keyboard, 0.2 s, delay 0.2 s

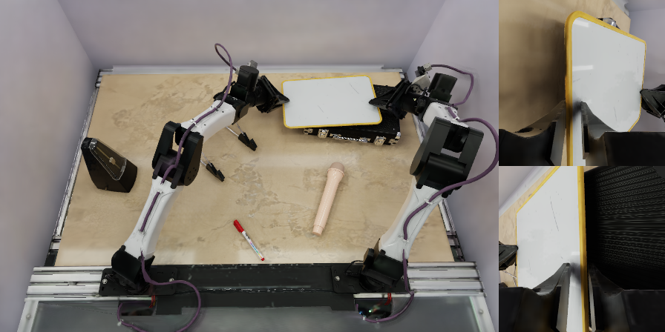R 401 861 699, -48 49 73, 66 74 -7, 19. L 107 886 733, 66 47 59, 54 -84 7, 16. Camera 959, 0 88 48, 100 0 0

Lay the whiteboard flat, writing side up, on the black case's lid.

R> x6 L> x16
